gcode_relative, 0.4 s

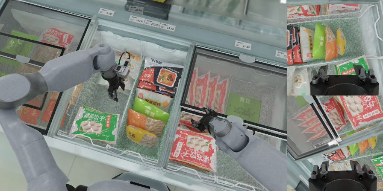R 443 -153 241, 43 30 -85, -83 49 -26, 56. L 483 201 124, -13 -19 -97, -98 15 11, 68. Camera 101 -14 1254, 34 9 -94, 25 -97 0

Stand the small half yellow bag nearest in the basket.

M2
